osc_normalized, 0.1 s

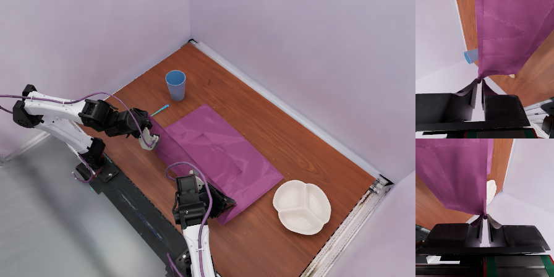R 200 -233 206, 75 -4 -66, 66 -3 75, 9. L 220 217 207, 78 1 -63, -63 0 -78, 8. Camera -99 -430 1192, 36 36 -86, 71 -71 0

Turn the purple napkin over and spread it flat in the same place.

[-0.060, 0.004, -0.045, -0.001, 0.028, 0.003, 1.00, -0.058, 0.003, -0.044, 0.005, 0.036, -0.003, 1.00]
